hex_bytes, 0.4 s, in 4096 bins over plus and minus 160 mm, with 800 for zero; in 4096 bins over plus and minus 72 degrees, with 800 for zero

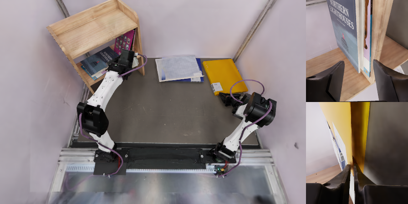R 458 916 562, -14 42 90, 4 91 -42, 5. L -256 669 598, -48 53 70, 34 84 -41, 46. Camera 938, -2 88 48, 100 2 0

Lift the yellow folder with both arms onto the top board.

75A55D63586778390CFFFC76AAD6A9709A2B8FA7B1
